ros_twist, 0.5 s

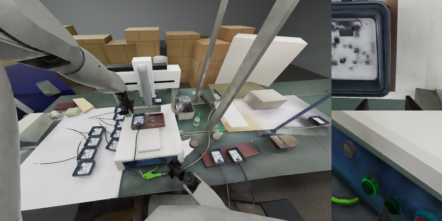R 344 61 114, 56 63 -53, 74 -67 -1, 0. L 642 340 331, -4 -5 -100, -10 99 -4, 32. Base. Camera 157 60 863, 69 1 -73, 0 -100 -1

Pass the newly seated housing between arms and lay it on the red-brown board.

right_twist: {linear: {x: -0.041, y: -0.055, z: 0.141}, angular: {x: -0.05, y: 0.01, z: 0.16}}
right_gripper: {position: 0.000}
left_twist: {linear: {x: -0.001, y: 0.001, z: 0.000}, angular: {x: -0.01, y: 0.00, z: 0.01}}
left_gripper: {position: 0.033}
cmd_vel: {linear: {x: 0.000, y: 0.000}, angular: {z: 0.000}}
